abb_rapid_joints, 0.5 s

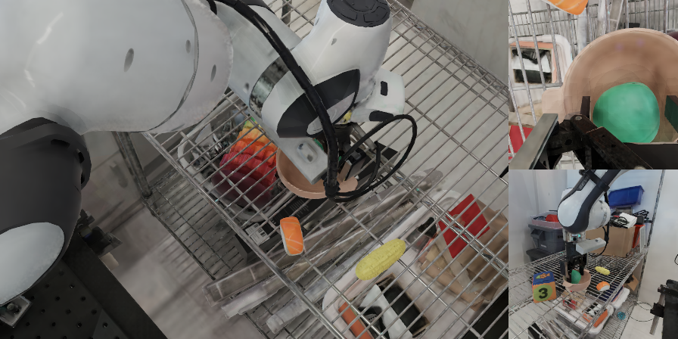R joints 0 52 -1 -88 1 139 2, 690 -8 46, -3 0 -100, 6 100 0, 73. Camera 342 -249 852, 29 33 -90, 75 -66 0
MoveAbsJ [0.3,51.9,-1.3,-88.5,0.9,138.7,2.4], vmax, fine, tool0;
g_MoveTo 73.2;

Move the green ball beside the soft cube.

MoveAbsJ [0.3,53.0,-1.3,-87.7,0.9,140.6,2.3], vmax, fine, tool0;
g_MoveTo 10.7;
